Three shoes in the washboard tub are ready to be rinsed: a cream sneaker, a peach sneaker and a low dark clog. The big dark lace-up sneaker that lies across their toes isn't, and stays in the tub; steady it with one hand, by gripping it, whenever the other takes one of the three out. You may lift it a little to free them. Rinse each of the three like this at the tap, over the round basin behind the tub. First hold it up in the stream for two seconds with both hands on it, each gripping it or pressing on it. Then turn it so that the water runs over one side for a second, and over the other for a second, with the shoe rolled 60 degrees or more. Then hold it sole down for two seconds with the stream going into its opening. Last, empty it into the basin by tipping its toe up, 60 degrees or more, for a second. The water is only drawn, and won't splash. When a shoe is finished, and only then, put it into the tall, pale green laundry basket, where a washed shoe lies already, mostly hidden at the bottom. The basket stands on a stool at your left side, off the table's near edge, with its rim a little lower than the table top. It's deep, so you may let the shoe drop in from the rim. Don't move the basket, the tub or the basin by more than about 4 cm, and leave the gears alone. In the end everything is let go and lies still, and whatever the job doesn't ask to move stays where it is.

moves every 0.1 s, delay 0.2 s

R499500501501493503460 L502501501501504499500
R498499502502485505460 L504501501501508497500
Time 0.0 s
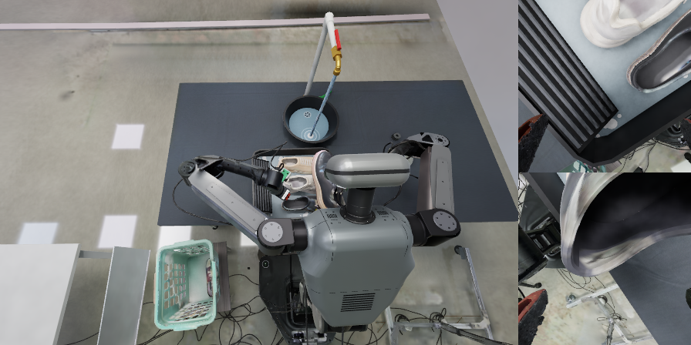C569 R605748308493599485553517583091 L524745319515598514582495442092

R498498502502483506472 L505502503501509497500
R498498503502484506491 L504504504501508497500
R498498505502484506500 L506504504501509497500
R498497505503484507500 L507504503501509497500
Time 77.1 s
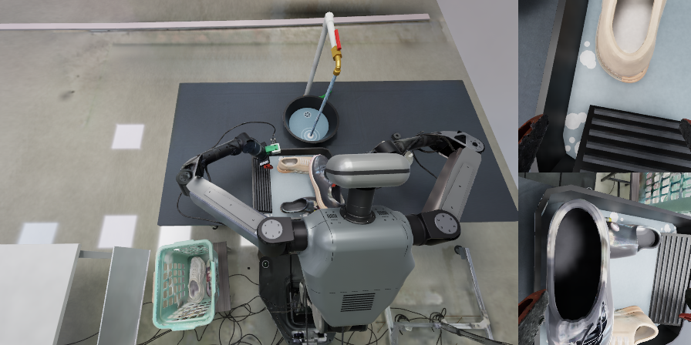C569 R592736323454585472414450489090 L522762366548587510517501402091

L523500497500503497500
L506501499
hold
hold
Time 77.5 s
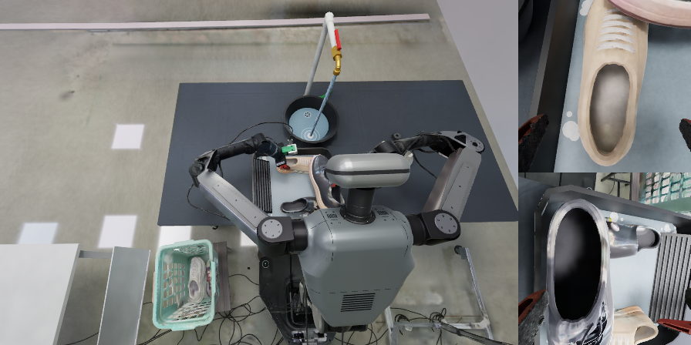C569 R592736323454585472414450489090 L540762365556582507511501401091

hold
R498506500500500500460 L503504501500500499500
R497511499500500500460 L506508501500502499500
R496515496498500500473 L508510501
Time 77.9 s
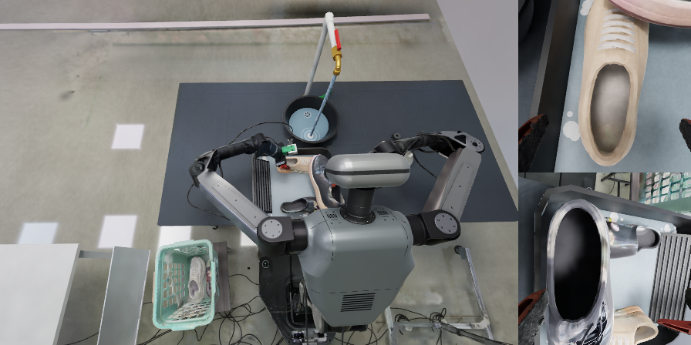C569 R592736324454585473414450489084 L540762365556582507511501401091

R494516494498500499491 L510510500500503499500
R493516494 L510510500500503499500
R493515494 L510511500500503499500
R493515494 L510511500500503499500
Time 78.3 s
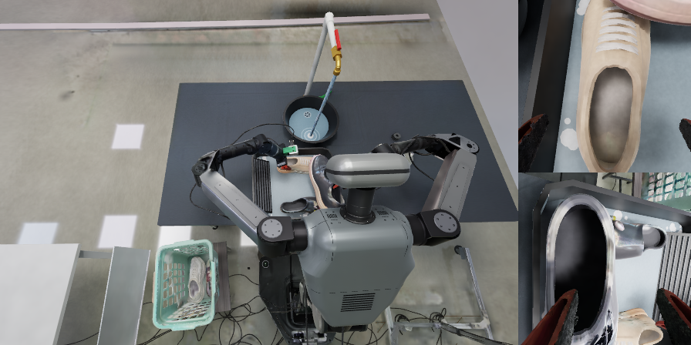C569 R591741323455585473414450489050 L542766366557582505509501400091

R493515494 L510511500
R493515494 L510510500500502499500
R493514494 L510510500
R495509495 L507506500
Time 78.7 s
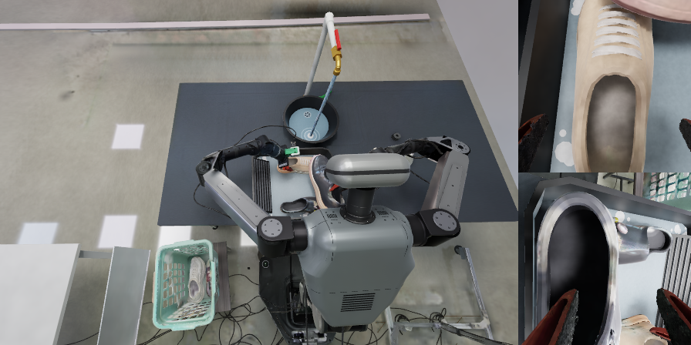C569 R588746322455585473414451488050 L545770366558582504506500400091

R495509495 L506506499
R495510496 L506506500
R495510495 L506507500
R495509495 L507506500
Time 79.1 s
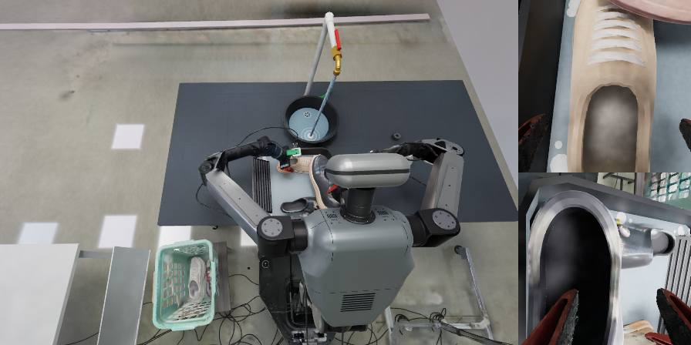C569 R587750321455585473414451488050 L547772366558582503505500400091

R495509496 L506506500
R495508496 L506505500
R496507496 L505505500
R496507496 L505504501
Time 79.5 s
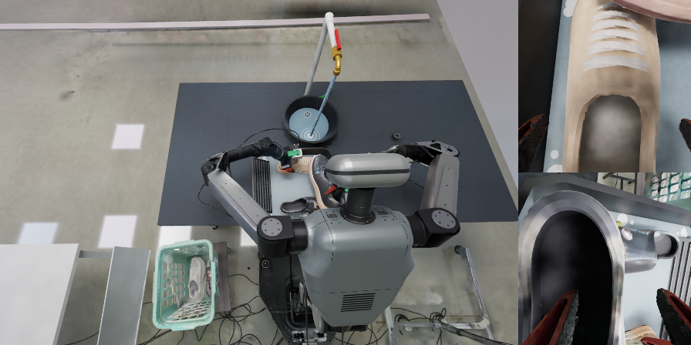C569 R585753320455585473414450488050 L548775366558582503504501400091

R497507497 L505504501
R497506497 L505503500
R497506497 L504503500
R496505497 L504503500
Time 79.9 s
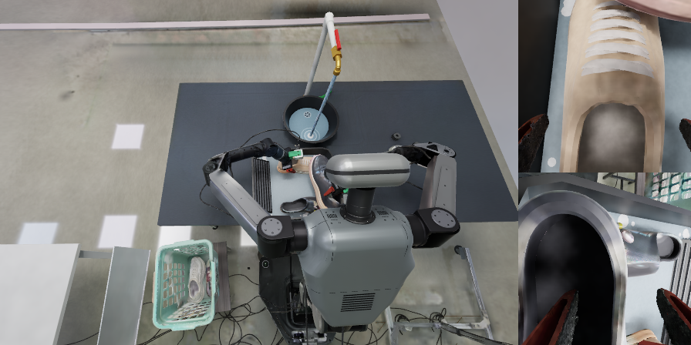C569 R584755319455585473414450489050 L550776366558582503504501400091

R497505497 L504503501
R497504497 L503502501
R498504497 L503502501
R498504498 L502502501
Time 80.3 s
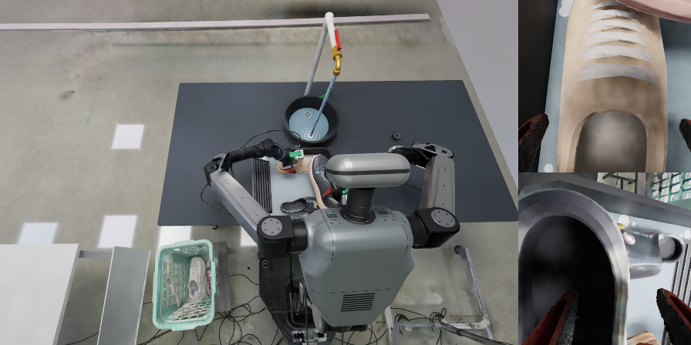C569 R584756318455585473414450489050 L551778366558581503504501400091

R498504498 L503502500
R498504498 L503501500
R497504497 L503501500
R497504497 L503502501
